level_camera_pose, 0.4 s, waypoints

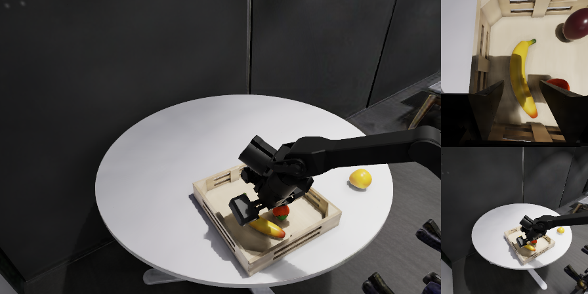R 74 538 489, -26 90 34, 86 5 51, 62. Camera 600, -2 57 82, 100 4 0
R518634372474590534586505551062

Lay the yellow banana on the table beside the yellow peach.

R517642373473590533586506551063
